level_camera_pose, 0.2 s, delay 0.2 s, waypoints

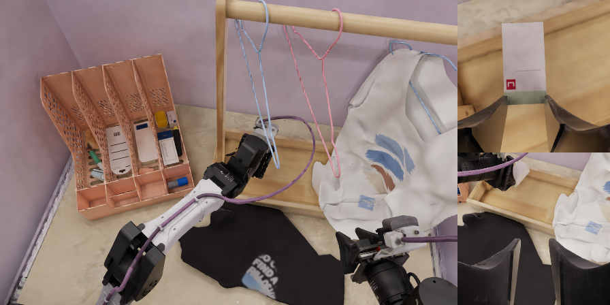R 240 595 139, -19 30 93, 98 1 19, 35. L 88 816 413, 37 58 72, 88 2 -47, 41. Camera 912, 1 88 47, 100 -1 0
R560649285481530593598501519035 L522704353537558572588502453041

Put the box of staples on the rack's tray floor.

R560649285481530593598500520036 L522715354534569564588500453000
